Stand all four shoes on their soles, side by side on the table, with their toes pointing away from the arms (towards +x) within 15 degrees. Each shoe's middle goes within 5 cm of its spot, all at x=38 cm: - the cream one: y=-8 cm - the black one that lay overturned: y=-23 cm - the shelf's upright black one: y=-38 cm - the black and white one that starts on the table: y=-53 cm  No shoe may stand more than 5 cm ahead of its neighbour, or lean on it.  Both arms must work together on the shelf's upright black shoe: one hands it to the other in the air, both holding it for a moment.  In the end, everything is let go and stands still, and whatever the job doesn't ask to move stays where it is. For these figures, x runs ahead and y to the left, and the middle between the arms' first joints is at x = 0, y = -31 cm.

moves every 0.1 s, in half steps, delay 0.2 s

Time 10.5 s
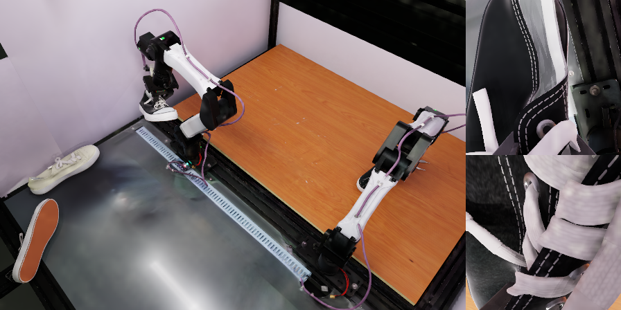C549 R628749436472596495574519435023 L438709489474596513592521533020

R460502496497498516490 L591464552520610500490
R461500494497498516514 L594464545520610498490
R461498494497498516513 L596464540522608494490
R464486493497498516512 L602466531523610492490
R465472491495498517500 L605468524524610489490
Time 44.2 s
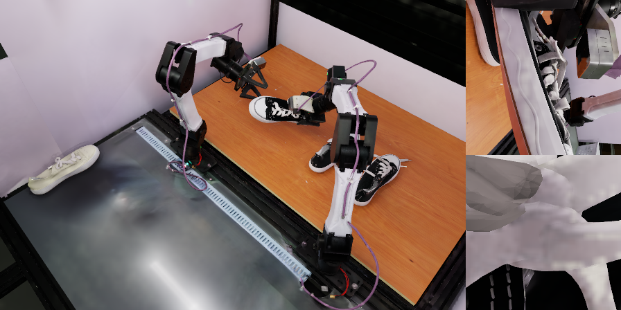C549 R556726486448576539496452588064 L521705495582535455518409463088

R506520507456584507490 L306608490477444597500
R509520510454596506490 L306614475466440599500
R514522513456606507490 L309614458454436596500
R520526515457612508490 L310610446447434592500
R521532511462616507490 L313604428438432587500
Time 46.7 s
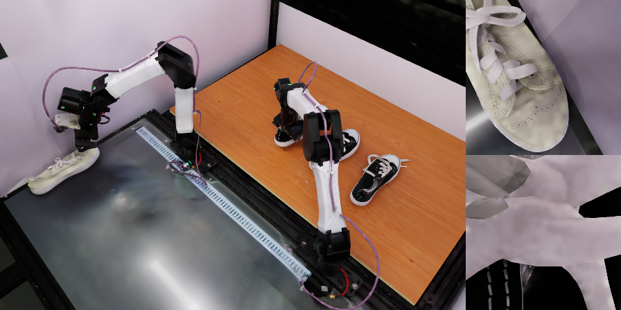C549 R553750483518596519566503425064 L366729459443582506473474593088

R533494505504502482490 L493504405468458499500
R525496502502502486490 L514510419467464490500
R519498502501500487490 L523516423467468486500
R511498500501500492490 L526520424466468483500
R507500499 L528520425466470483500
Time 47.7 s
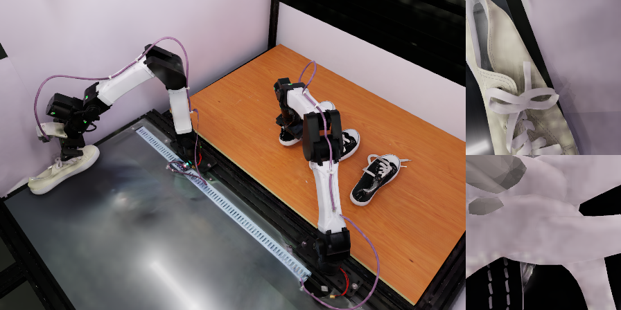C549 R558749484528594521564498423064 L356729449436576493459473587088

L512500462481484494500
L509498469482488496500
L505496474486490498500
L502496481489494500500
R497496501 L500496489493496501500
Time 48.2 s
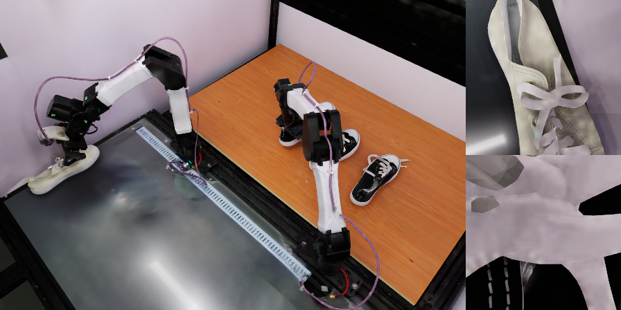C549 R558750483528594520564497423063 L358730445440578485454480586088

R497496501 L500496496
L498496499
L497496501
L497496503
L497496503
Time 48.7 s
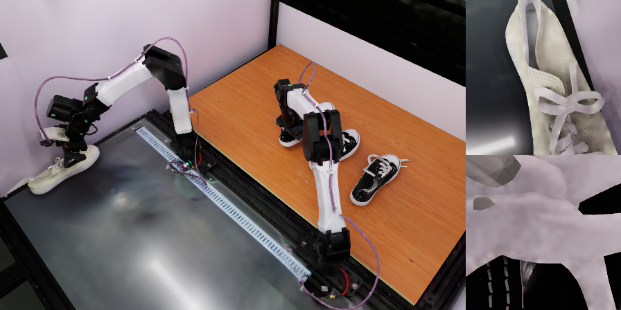C549 R558750483528594520564497424063 L359730443441578480451484586088

L498496504
L498498504
hold
hold
L503500503
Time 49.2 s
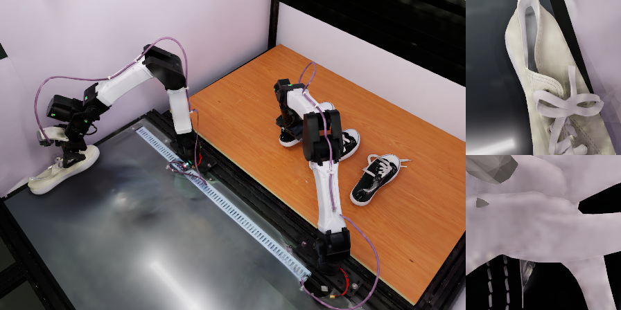C549 R558750483528594520564497424063 L358730443440577480451484586088

L503500503
R499508502498500504490 L491516505497496492482
R498518499496500505490 L479532504491490485482
R497536501492500508490 L463564504484484478488
R496552500491500511490 L451594503479480473500
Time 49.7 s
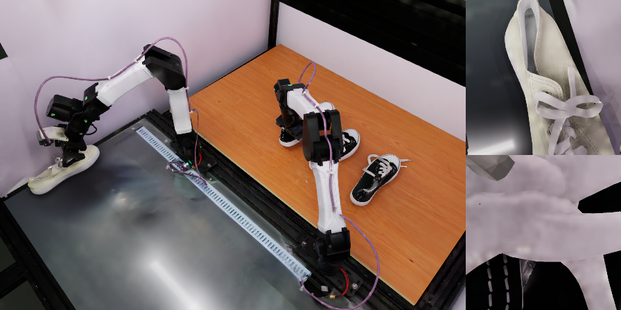C549 R558750483528594520564497424063 L357730443440577479451486586071

R497562501489500510490 L463606490482478477500
R500570500490500509490 L473596477487480485500
R503564497491500505490 L480560472491484496500
R502556496492500503490 L480534472492486503500
R502544496492500503490 L486518477496488505500
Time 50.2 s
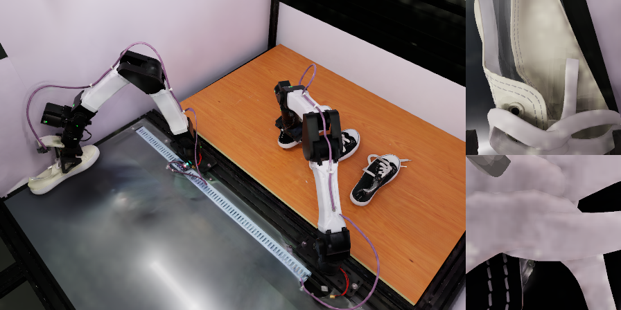C549 R557754484524595519565498424063 L351748445453583470447501585071

R502538496495500502490 L492514479497488503500
R502534494493500501526 L499516482498490499460
R502530494493500501526 L503520484499490497460
R501516494493502501523 L505520485500490496460
R501504492493502501500 L505524493502492494468
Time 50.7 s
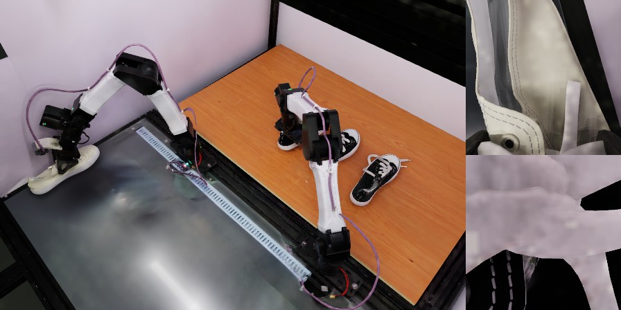C549 R557756484524595519565499424087 L348747443450580467445501584033

R497468488493502501500 L509526495501494492473
R492432488493502501500 L511526496500496489477
R488396482493502501500 L511524496502498490478
R487376475491502500500 L510524498501498492478
R491396461487502501500 L510524498501498492490
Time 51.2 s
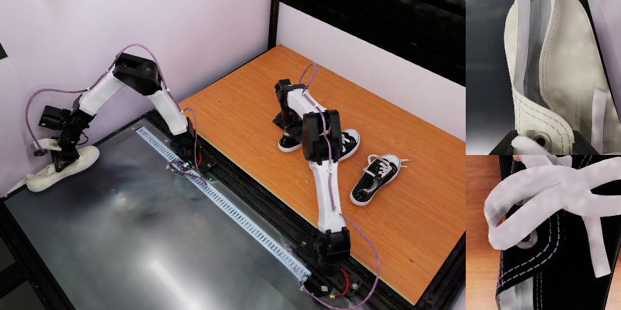C549 R556750486524595521565500424088 L348747443449579466444500583023

R490422452483502499500 L510524498501498492490
R494476449478502499500 L510524498501498492490
R498508455477502499500 L510524498501498492490
R500528465479504498500 L510524498501498492490
R498526475483504499500 L510524498501498492490
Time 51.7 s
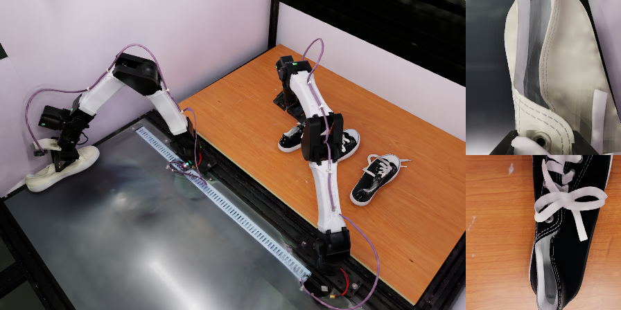C549 R555728485523595523566503424088 L348747443450579466444500583023

R496526483487504501500 L510524498501498492490
R496524485489502500500 L510524498501498492490
R496526489489502500500 L510524498501498492490
R495526491491502500500 L510524498501498492490
R496524494491500500500 L510524498501498492490
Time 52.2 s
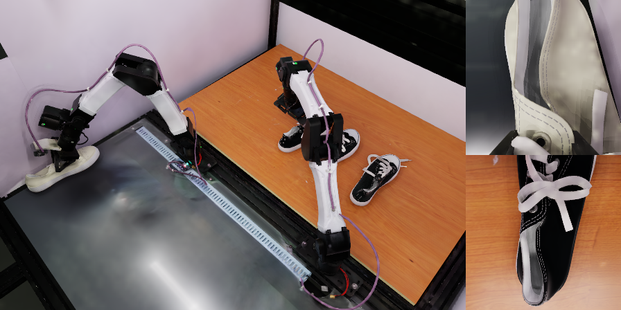C549 R555728482523595520565500424088 L348747443450579466444500583023

R497512497 L510524498501498492490
L510524498501498492490
R497494501 L510524498501498492490
R497492503 L510524498501498492490
R497494503 L510524498501498492490
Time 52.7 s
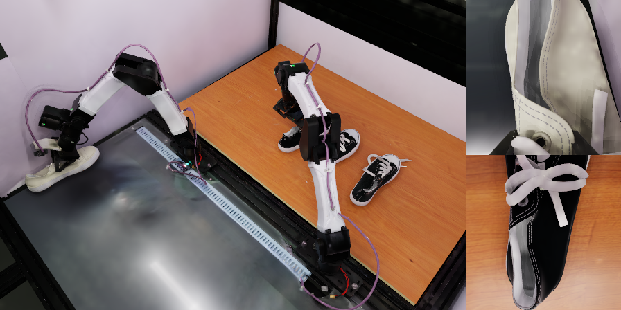C549 R555732481524596515564496423088 L348747443450579466444500583023

R497494503 L510524498501498492490
R497496501 L510524498501498492490
L510524498501498492490
L510524498501498492490
L510524498501498492490
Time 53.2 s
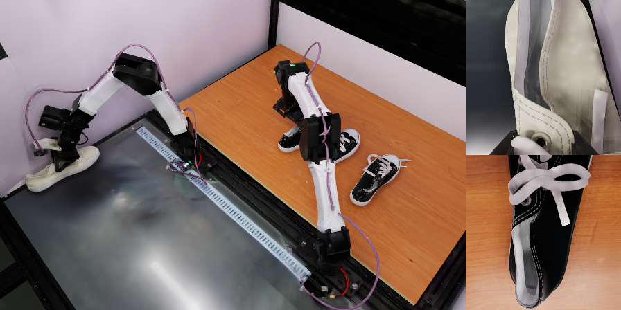C549 R555732481524596516564497423088 L348747443450579466444500583023

L510524498501498492490
L511510494501498492490
L514494493501498492490
L524460484501498492490
L536428477501498492490
L571398483501502487490
L601370494502506486490
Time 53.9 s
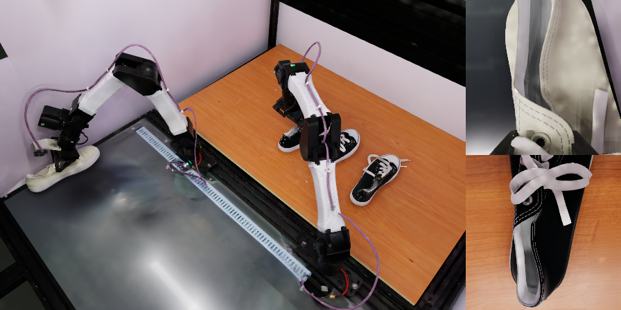C549 R555732481523596516564497424088 L348747442452581466443501582023

L629354523502516486490
L645352552503524484490
L659372580504536480490
L673402599507542475490
L675424620509554474490
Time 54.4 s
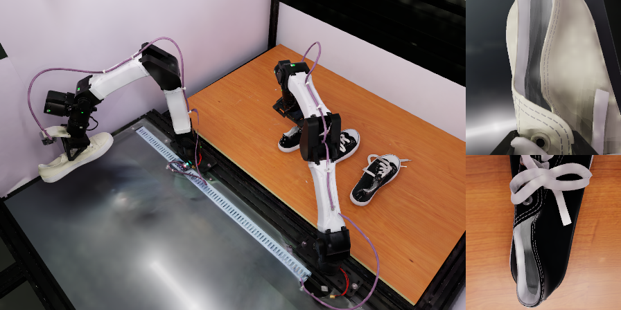C549 R555732481523596516564497424088 L370725443460586469447506584022

L678438627512560472490
L677442629512568477490
L675444628514572482490
R522484501502494505500 L673448628517582486490
R543470501502488510500 L670448626520588489490
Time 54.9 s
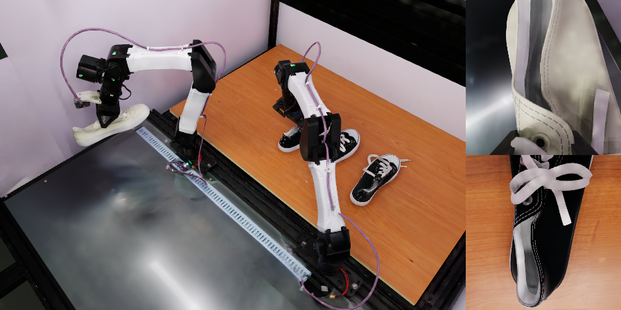C549 R555732481523596516564497424088 L399710467461591488481505598022

R580440497507470518500 L661450620522596494490
R614412493513458525500 L653446614527602499490
R615396491524436526500 L641450603528604501490
R594392495534418523500 L634454593529606499490
R541416500537398514500 L625460583528606501490
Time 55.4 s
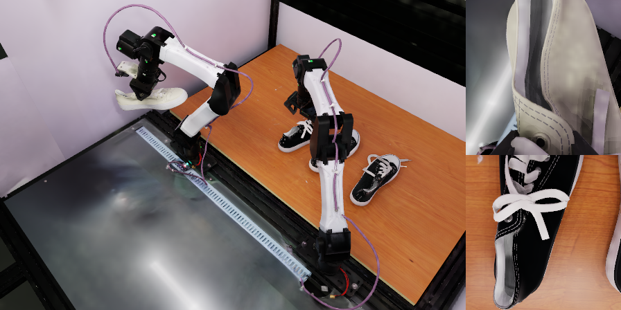C549 R570722480511597521574506433088 L427701489466592521540494592022

R500436509541386507500 L620464576526608500490
R469458517542380499500 L617466568527608503490
R456464520545380496500 L615466561527610503490
R448466523551382494500 L614468554529610504490
R447464523556386492500 L612468549531612505490
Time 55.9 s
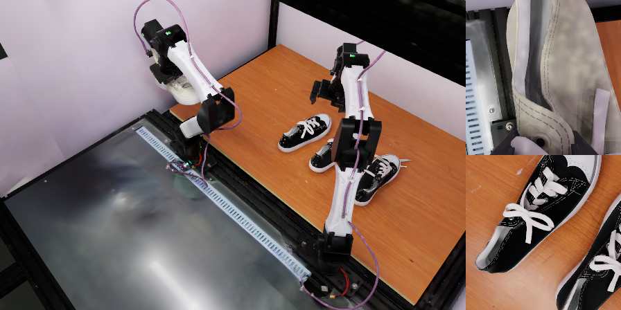C549 R576709480487591539598519488088 L449698502491589545588486546022

R438468521559388491500 L612472542533612505490
R430470520561388490500 L614476539533614505490
R424476519566390489500 L615482532533614505490
R416482518568392490500 L614490528532614503490
R411486514569396491500 L616498520532614503490
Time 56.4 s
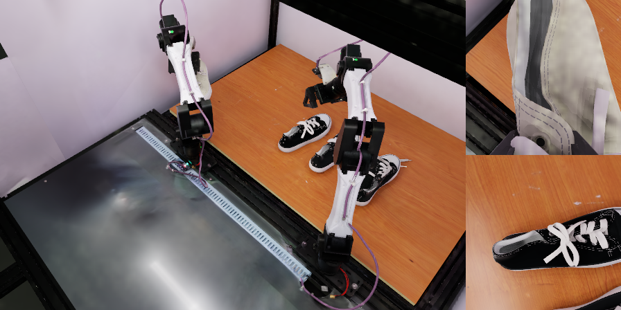C549 R567706483464581546584507553088 L468695508521584551597488479022

R409482515572398494500 L617502518532614501490
R417482510564414497500 L620506511533616499490
R431480507556428501500 L620506504536614498490
R455486504539452501500 L622508494537616494490
R469488502526470505500 L623512488538616493490
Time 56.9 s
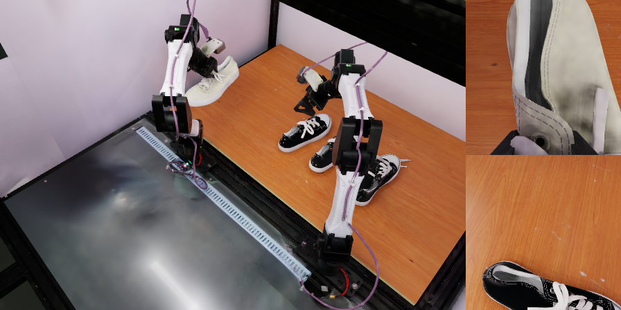C549 R554706485443569545545480587088 L486700510547581534562498421022

R478494499515482506500 L622516479542614490490
R481496498509488508500 L623518473542614488490
R482498496505490509500 L622520466541612485490
R482500496504492511500 L619520462542610483490
R486498496503494508500 L598514466537590481490
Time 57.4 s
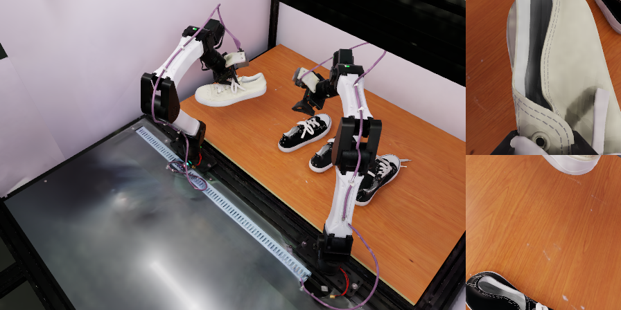C549 R552705486440565546536471589088 L504707507559580512505511401022

R490498498502496505500 L580506467531574479490
R494490499 L552492477520548478490
R496490498 L535484485513530480490
R499492497 L523482486505520483490
R501494498 L518484484503516484490
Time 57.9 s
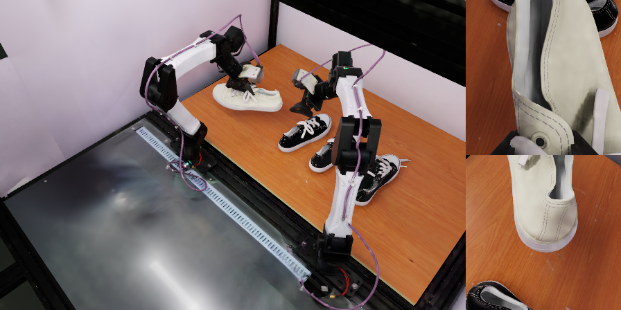C549 R550705486436562544534471590088 L518712503562578497461528412022

L516486483500514485490
L516486483500512485490
L513486484499510487490
R502504501 L510486487498508488490
R502504501 L507488490499504493490
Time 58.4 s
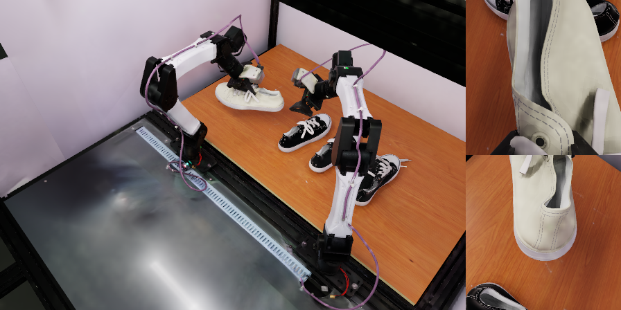C549 R550704486436562545534470589088 L519712502565576495458530414022

L503490493
L500494496
hold
hold
hold
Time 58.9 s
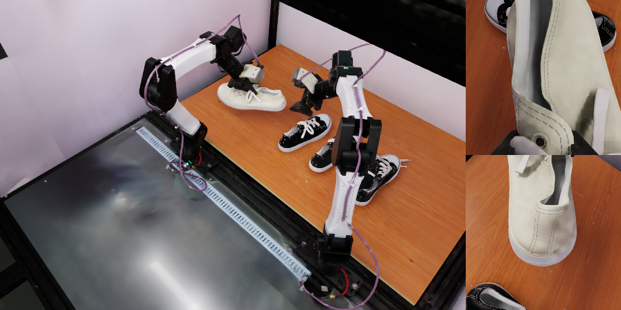C549 R550704486436562545534470589088 L520710501567574494457532415022

hold
R489510506502500501500
R477520512
R454536526506500502500
R438546536507500503500
R438550547507502503500
R446550555508506501500
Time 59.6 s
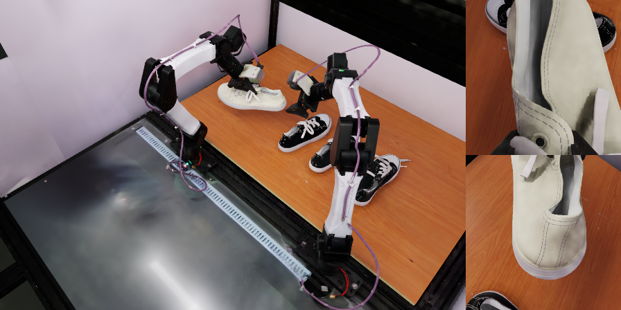C549 R545708486434561544532471590088 L520710501567574494457532415022

R459554559504508500500
R469568556499510497500
R477572549494510498500
R481564544494508498500
R489548536499508497500
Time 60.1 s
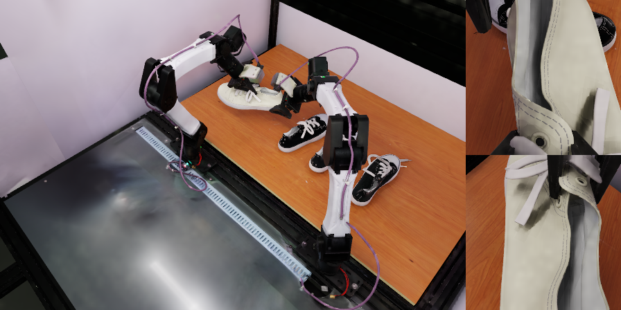C549 R533714493432558545531467589088 L520710501567574493457532415022

R495540533499508497500
R500530526499508497500
R504528521499506497500
R505530519497506497500
R505532518497506497500
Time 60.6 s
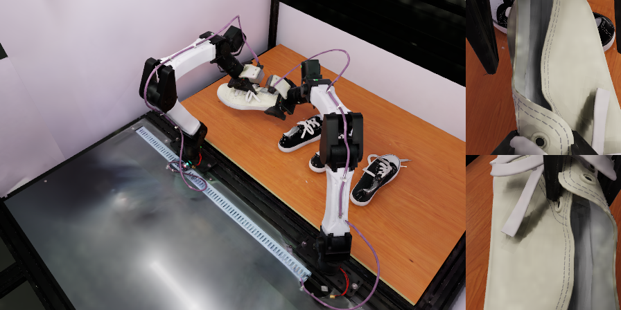C549 R530716495433558546532467589088 L520710501567574493457531415022

R505532518496506498460
R505532518496506498460
R504530515496504498460
R505524509494504498460
R507522505494504498460 L503496499
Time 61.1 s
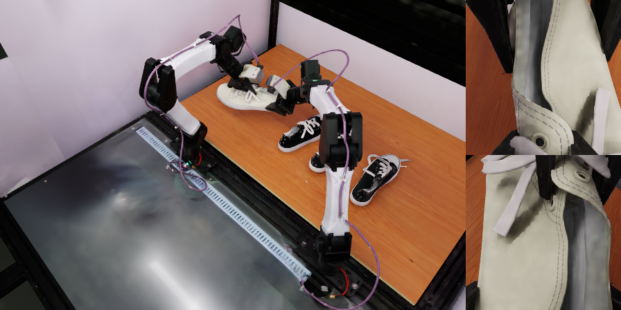C549 R530717497433557547533466588058 L520711501566575494458531415022

R507518503493504497460 L506494496
R508516501495504496490 L506494496500504496490
R508514501495504496490 L506492496501504494490
R509514500495504496490 L505490493499504493490
R509512500495504496490 L505490493499504493490
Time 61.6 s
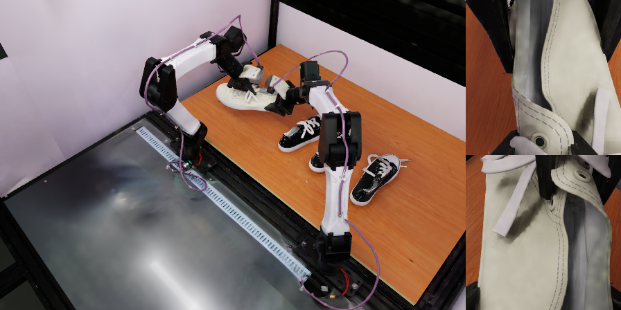C549 R530718497432556547533466588058 L519711502565576495458531415022

R509512500495504496490 L505490493499504493490
R507512499495504496490 L505492493499504493490
R507512499495504496490 L505492493499504493490
R507512499495504496490 L505492493500504496490
R509512500495504496490 L506490492500504496516
R509512500495504496490 L503488493500504496516
R509512500495504496490 L498480495500502496515
R498488499 L482484505502498505500
R487446499514492508490 L458478517505490518540
R483430504521490511490 L435472520505484524540
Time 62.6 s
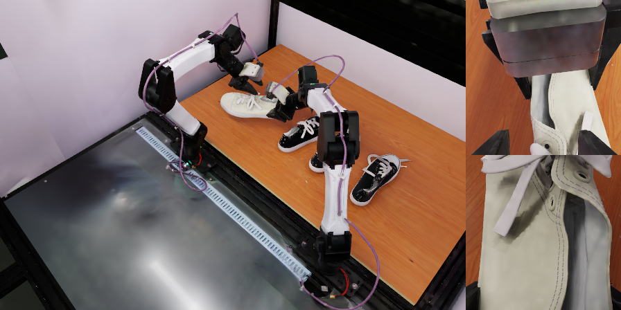C549 R533729497439567543536474590058 L522704498574567489456535417036

R483436510516502509490 L394480533510466537538
R480444515508512506490 L364498537512452547514
R482460527499538502490 L334540552514434563508
R484480537488562497490 L313576569512422577500
R490494548485584494490 L314614587505418585500
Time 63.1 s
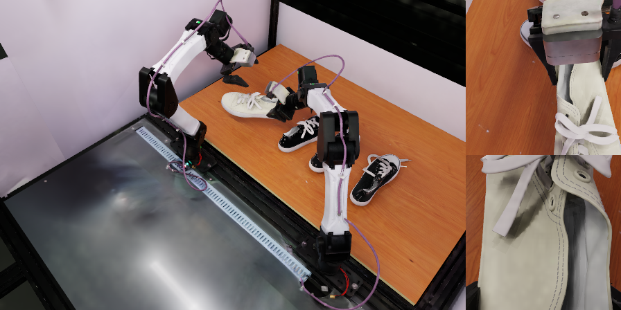C549 R532727498441566546541475588058 L510691503574566506469543415088

R500498555485600494490 L316634597497418586500
R512500562493610497490 L344638583490432578500
R523504569499618497490 L366620573490446568500
R529522565506622501490 L399586552493462556500
R533540560511624500490 L419566535493472545500
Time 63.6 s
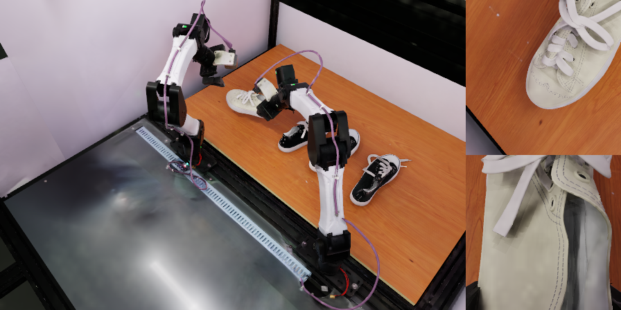C549 R527729501470575559577482561058 L489704515547582532492540409088

R536550548519626502490 L433554519491478540500
R537542545528626501490 L438550512490480537500
R540532539542624503490 L439552510489480536500
R543522536554624502490 L440552509489480536500
R547520527563618501490 L444546508489482535500
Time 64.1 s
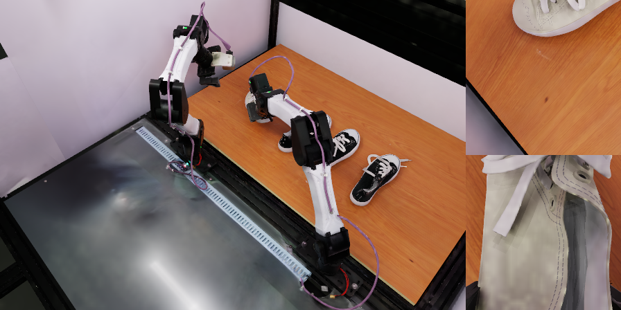C549 R527742505511575565598483503058 L486706519542584535494541409088

R548518521569614497490 L448532508494484530500
R549510513566596494490 L456518507498486525500
R547498507559578491490 L463512504499488522500
R544480504547556488490 L471510501501492518500
R541466507537540485490 L478508499501494513500
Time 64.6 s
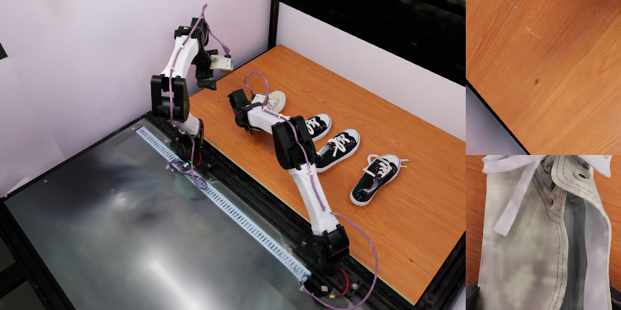C549 R528751506541562567588492453058 L482711520533588533495537407088

R537460510529530482490 L486504498500496509500
R533464510523524482490 L492500499
R530470506518520479490
R529474504516518479490
R530482500512516477490 L503496499
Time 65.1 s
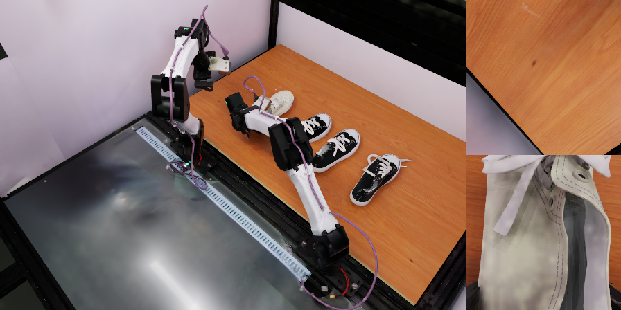C549 R530750507549555567580501440058 L479712520525591534495536407088

R528486497509514480490 L503496499
R524486495506512481490 L503496499
R519484495506510485490 L504498500
R515482496505508489490
R512484497504506491490
